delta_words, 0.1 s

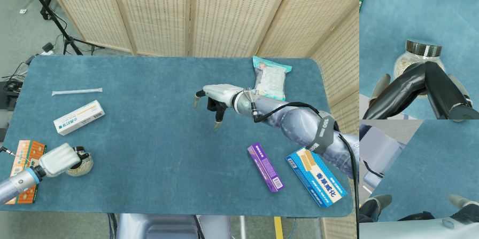R 76 586 228, -40 79 -46, -52 22 82, 83, tips -10 82 127, -25 154 135, -25 77 86, -40 78 73, -56 70 69. L -384 782 122, 1 100 0, 84 0 54, 95, tips 11 69 133, 25 152 141, 32 71 98, 44 75 81, 57 70 67. Camera 850, 0 94 35, 100 0 0

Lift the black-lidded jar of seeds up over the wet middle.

R right 0 tipaway 0 open 6t500501500i500499500 L down 8 near 1 tipaway 0 open 7t500500500i500500500
